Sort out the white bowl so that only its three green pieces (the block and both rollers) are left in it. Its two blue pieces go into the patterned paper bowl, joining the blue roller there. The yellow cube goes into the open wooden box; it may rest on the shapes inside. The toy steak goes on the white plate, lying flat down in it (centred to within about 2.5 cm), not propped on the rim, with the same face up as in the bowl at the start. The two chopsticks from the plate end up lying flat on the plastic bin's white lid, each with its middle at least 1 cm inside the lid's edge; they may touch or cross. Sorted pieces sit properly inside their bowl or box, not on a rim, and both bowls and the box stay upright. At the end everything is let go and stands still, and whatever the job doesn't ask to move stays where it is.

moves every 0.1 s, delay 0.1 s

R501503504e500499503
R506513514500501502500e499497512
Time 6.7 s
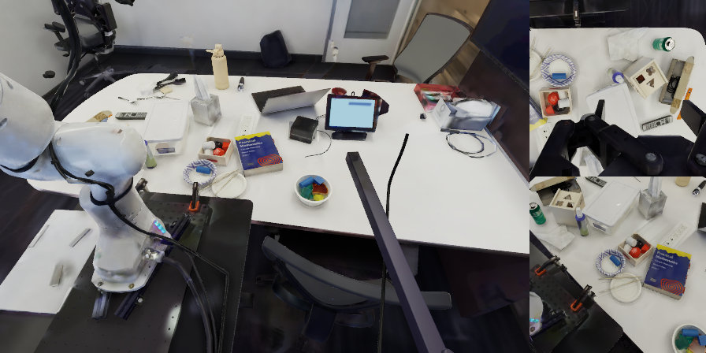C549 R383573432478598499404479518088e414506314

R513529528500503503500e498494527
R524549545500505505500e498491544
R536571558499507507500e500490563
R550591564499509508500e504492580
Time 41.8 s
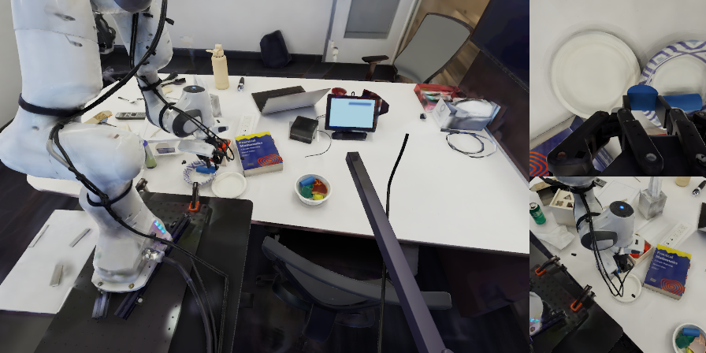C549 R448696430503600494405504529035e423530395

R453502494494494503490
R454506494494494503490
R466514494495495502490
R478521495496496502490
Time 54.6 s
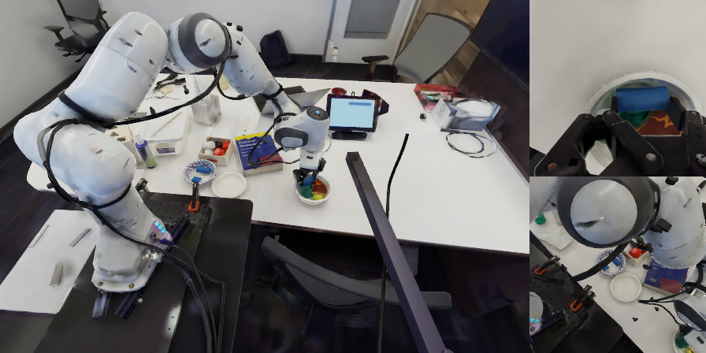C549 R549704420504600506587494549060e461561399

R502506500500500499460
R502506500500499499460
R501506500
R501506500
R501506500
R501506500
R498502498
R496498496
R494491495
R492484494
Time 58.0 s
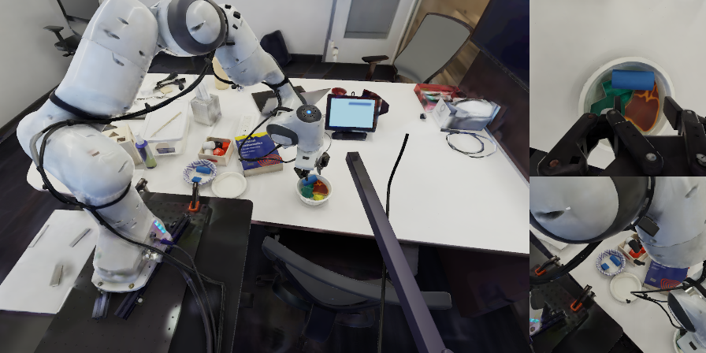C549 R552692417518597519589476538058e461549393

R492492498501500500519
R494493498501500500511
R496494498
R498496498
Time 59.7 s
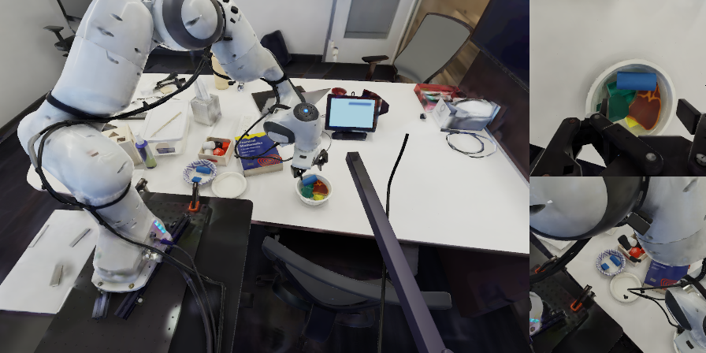C549 R549689417518596520589475538077e461546391

R505516506
R506518508
R507519509
R507517508
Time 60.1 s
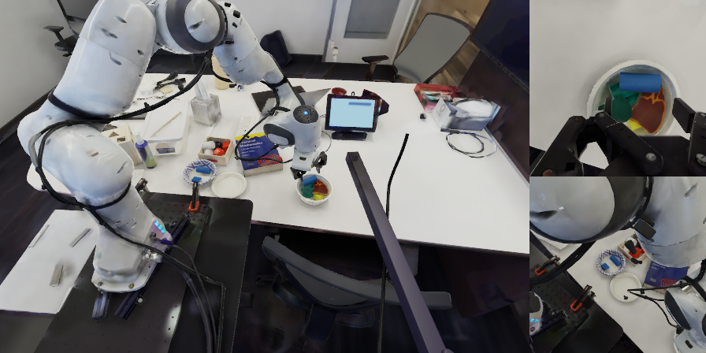C549 R549692417517597520589476539073e461548392

R508515507
R508513507500502499500
R508512507
R508512507
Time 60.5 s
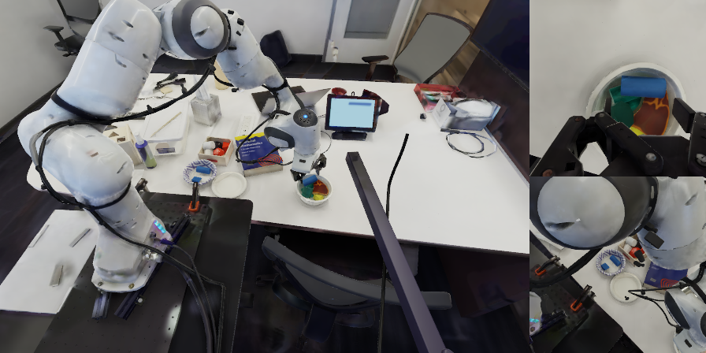C549 R549696418517597519589476539073e462551393

R507510506
R507508505
R506505505
R506503505
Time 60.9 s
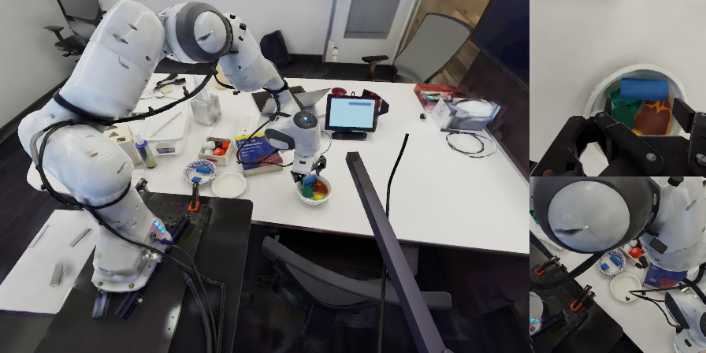C549 R550698418518597519589476539073e463553394

R505502505
R505502504
R504503503
R503503502
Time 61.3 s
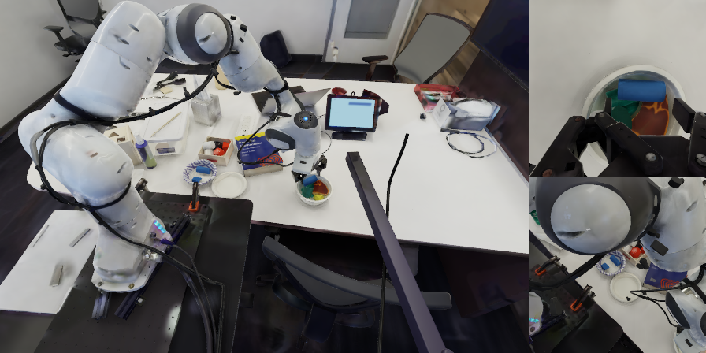C549 R551699419518596519589476538073e463554394

R501502501
hold
hold
hold
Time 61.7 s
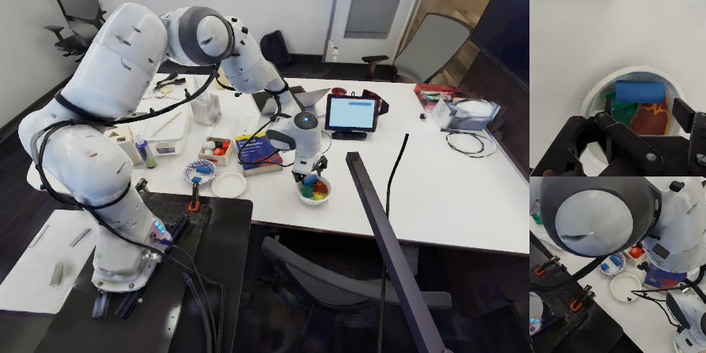C549 R551699420519596519589475537073e464555394

hold
R500502501
R500505502
R501510503
R502515503
R503516502
R504516502
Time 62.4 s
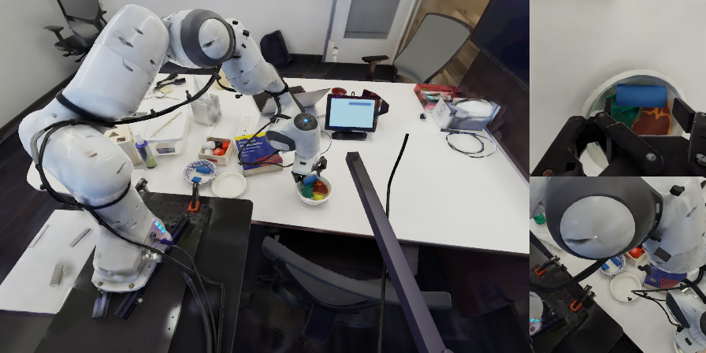C549 R551701420518596519590476537073e464556394

R504512501
R504509502
R503505502
R502502501
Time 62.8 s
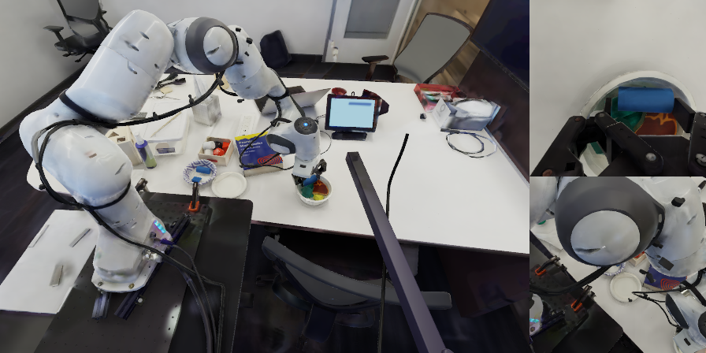C549 R552705421518597519590476537073e465560395

R502501501500500500460
R501500500500500501460
R501500500500500501460
R500501500500500501460
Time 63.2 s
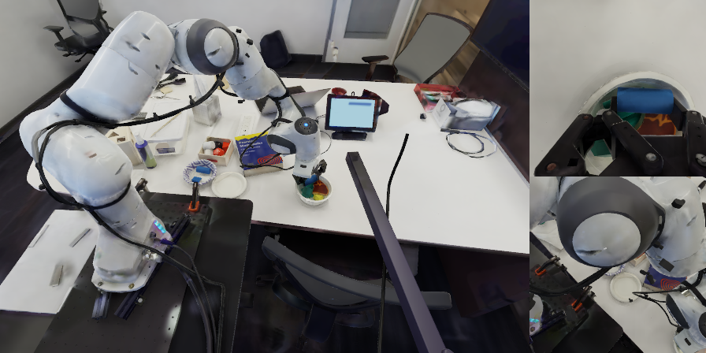C549 R552705421519596519590475537061e465561395

R500501499500500501460
R499501499500500501460
R499501499500499501460
hold
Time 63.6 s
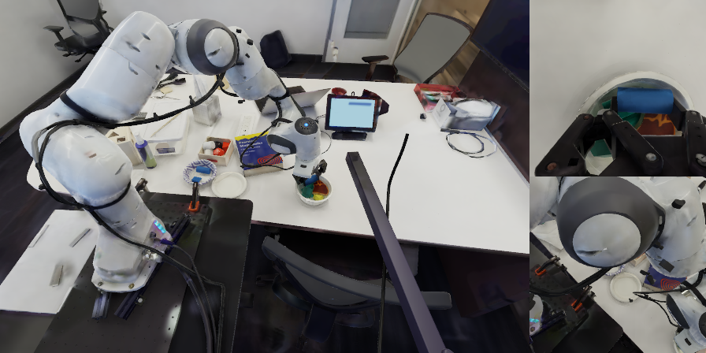C549 R553705421519596519590475536060e465561395

hold
hold
hold
R498496498
R496492497
